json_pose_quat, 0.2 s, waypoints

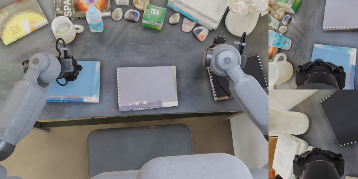R 524 -304 104, 47 -18 -86, -84 20 -50, 0. L 481 218 59, 25 -30 -92, -97 -9 -24, 0. Camera 117 36 1325, 20 -1 -98, -7 -100 0
{"right": {"position": [0.524, -0.304, 0.104], "rotation": [0.136, -0.591, 0.763, -0.222], "gripper": 0.000}, "left": {"position": [0.481, 0.218, 0.059], "rotation": [0.022, 0.713, -0.673, 0.198], "gripper": 0.000}}

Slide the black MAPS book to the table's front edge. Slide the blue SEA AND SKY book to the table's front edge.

{"right": {"position": [0.510, -0.368, 0.084], "rotation": [0.151, -0.516, 0.817, -0.206]}, "left": {"position": [0.515, 0.246, 0.059], "rotation": [-0.002, 0.720, -0.665, 0.198]}}
